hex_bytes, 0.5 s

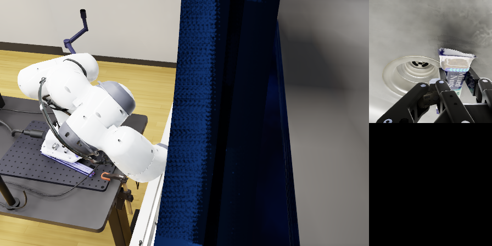R 140 1145 638, 36 91 19, -54 3 84, 32. Camera 1223, 0 68 74, 100 0 0

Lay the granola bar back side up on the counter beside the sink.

7FF80A7F27F57FF7E6FFD
